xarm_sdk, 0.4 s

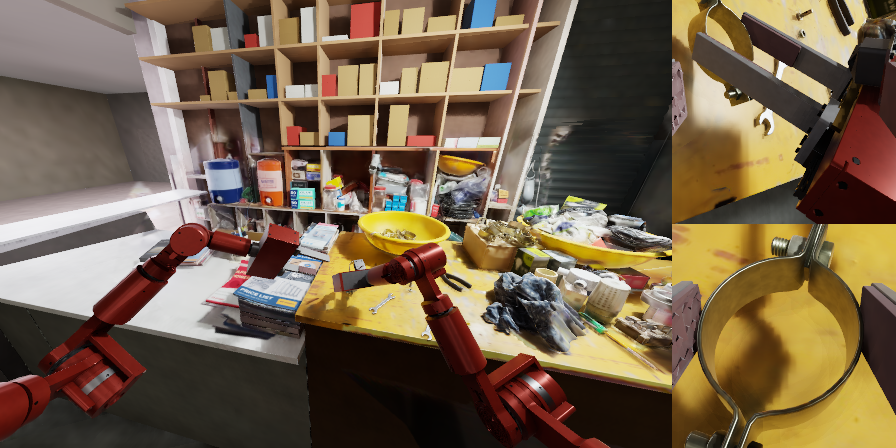R 664 -47 49, 74 25 -62, 29 -96 -3, 50. L 616 49 140, 32 -84 -43, -31 -52 80, 66. Base. Camera 97 -1 458, 94 0 -35, 0 -100 0
right.set_servo_cartesian([664.3, -46.9, 49.2, -176.9, -51.5, 14.4])
right.set_gripper_position(453)
left.set_servo_cartesian([616.0, 49.2, 139.8, 118.6, -25.1, 7.7])
left.set_gripper_position(596)
base.move(0.0, 0.0, 0.0)

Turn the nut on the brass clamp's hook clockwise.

right.set_servo_cartesian([670.2, -41.5, 31.3, -181.6, -51.3, 16.1])
right.set_gripper_position(85)
left.set_servo_cartesian([609.9, 68.7, 148.6, 118.5, -25.0, 7.9])
left.set_gripper_position(599)
